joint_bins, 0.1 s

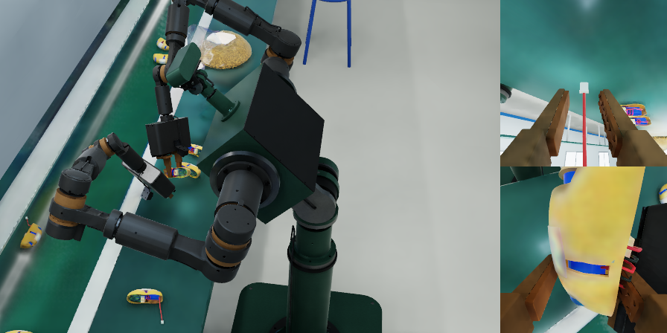R joints 67 80 144 114 122 -27 99, 411 -57 136, -21 45 -87, 42 84 34, 36. L joints -62 92 25 -85 41 -51 62, 435 -35 71, -33 -37 -87, 80 -60 -4, 21. Base. Camera -48 1417 1331, 13 -78 -61, -99 -16 0

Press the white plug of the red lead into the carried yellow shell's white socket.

128 128 128 128 128 128 128 102 128 128 128 128 128 128 128 71 128 128 128
